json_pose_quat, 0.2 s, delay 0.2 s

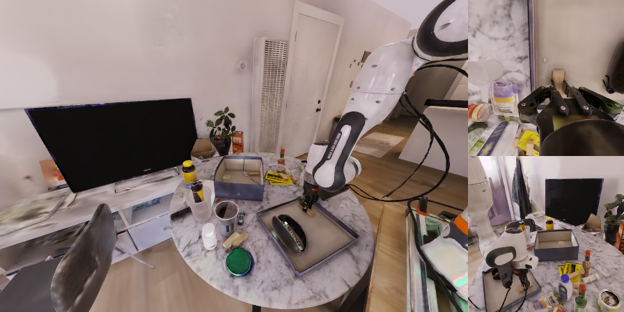R 400 -12 19, -3 1 -100, 34 94 0, 25. Camera 260 602 582, 65 -61 -45, -69 -72 -2
{"arm": {"position": [0.400, -0.012, 0.019], "rotation": [0.015, -0.175, -0.985, -0.003], "gripper": 0.025}}

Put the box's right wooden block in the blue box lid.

{"arm": {"position": [0.399, -0.012, 0.024], "rotation": [0.018, -0.175, -0.984, 0.001], "gripper": 0.041}}
